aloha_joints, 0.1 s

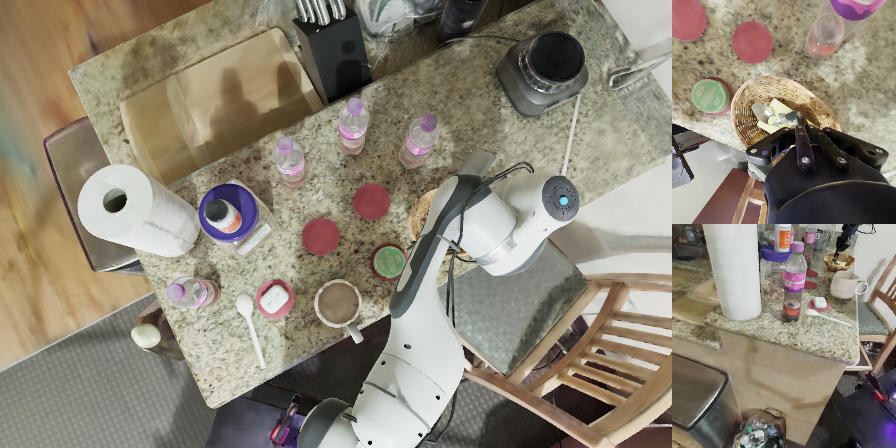R joints 1 45 -24 -62 32 105 85, 761 -122 68, 10 22 -97, 93 -37 2, 3. Camera 487 80 1079, 16 5 -99, 28 -96 0
[0.021, 0.784, -0.426, -1.086, 0.564, 1.830, 1.492, 0.03]

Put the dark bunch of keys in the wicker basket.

[-0.018, 0.844, -0.412, -0.980, 0.581, 1.771, 1.524, 0.00]
